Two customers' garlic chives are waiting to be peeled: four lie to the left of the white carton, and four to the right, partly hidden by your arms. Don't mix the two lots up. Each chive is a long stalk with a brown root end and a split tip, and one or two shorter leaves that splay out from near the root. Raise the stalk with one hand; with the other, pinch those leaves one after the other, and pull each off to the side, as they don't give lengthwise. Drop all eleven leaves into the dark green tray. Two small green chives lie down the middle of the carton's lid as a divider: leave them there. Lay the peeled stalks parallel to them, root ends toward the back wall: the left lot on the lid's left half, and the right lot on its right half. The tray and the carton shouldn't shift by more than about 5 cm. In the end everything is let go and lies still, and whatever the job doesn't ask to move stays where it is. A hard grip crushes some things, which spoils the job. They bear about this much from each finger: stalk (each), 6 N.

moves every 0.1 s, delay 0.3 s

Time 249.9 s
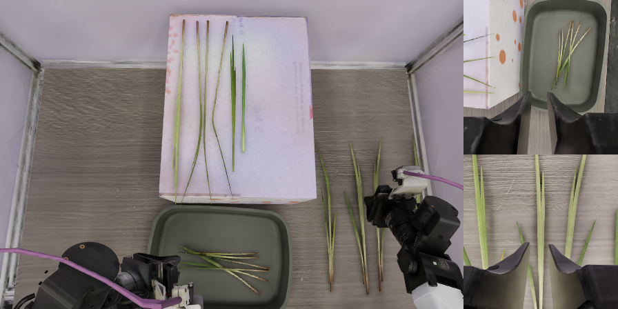C578 R591690259497572570600503502021 L482631225570570514503516401017

L500501503
L500501503
L500499503
L500499503
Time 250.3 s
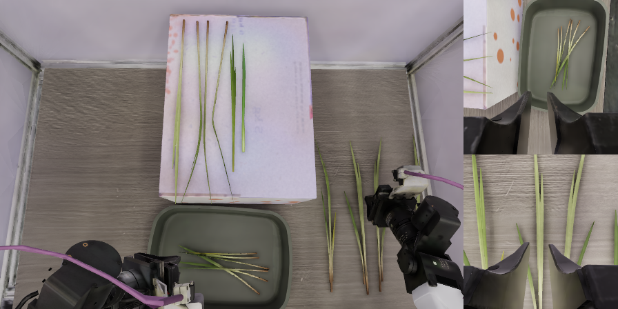C578 R592690259497571570600503501021 L482632225569571513503515401017

L500499503
L500499503
R500502499 L500499502
R500503499 L500500502
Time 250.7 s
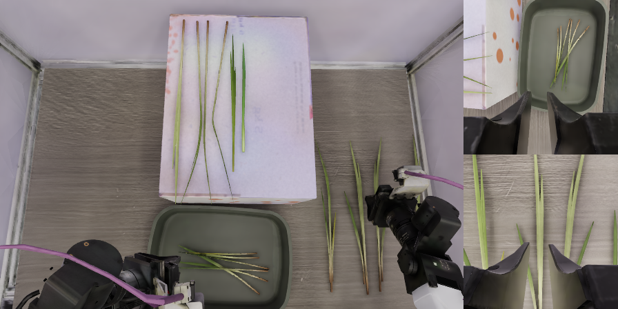C578 R592689259497571571600502501021 L482632225569571513503515401017

R500502499
R500502499
R500502499
R500502499
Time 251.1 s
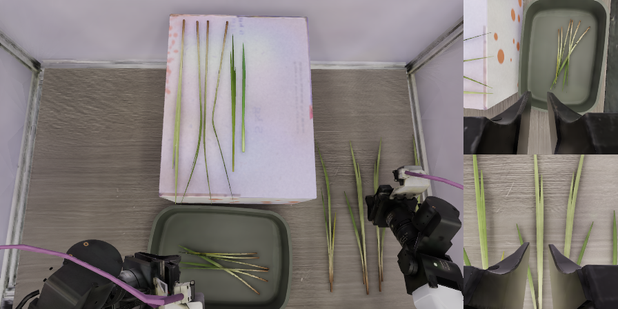C578 R592689259497571571600502501021 L482632225570570514503516401017

R498511506499499500505
R497519514499499500505
R497530514
R498536510
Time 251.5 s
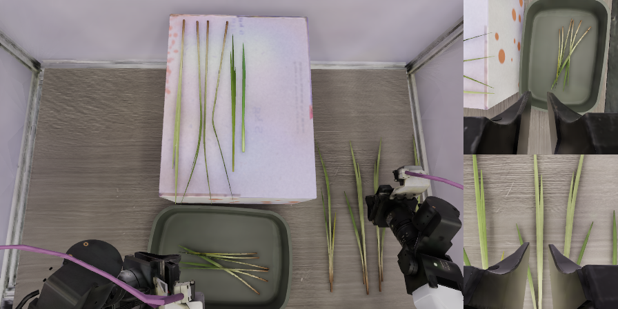C578 R592690260497571571600502501024 L482632225569571514504516401017

R496533506
R496520505
R497515507
R497515506
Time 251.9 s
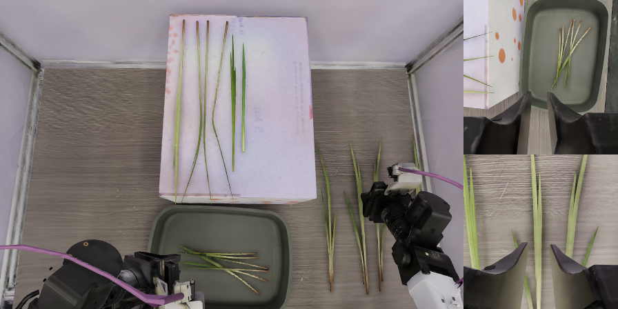C578 R592699261497572569600503501026 L482632225569571514504516401017

R496518504
R495519502
R495517502
R495515503
